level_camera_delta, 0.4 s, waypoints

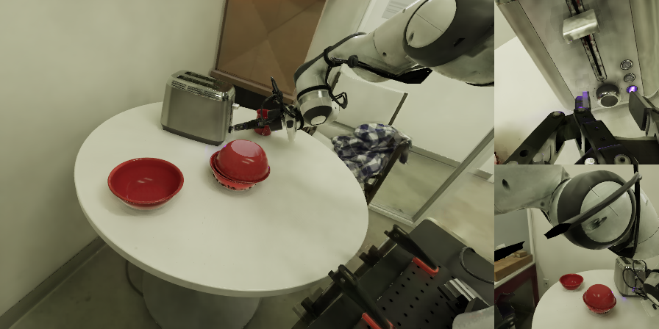R 59 393 797, -90 44 4, 22 35 91, 43. Camera 455, 13 56 82, 97 -23 0

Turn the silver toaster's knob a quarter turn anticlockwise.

R488515499497498498499
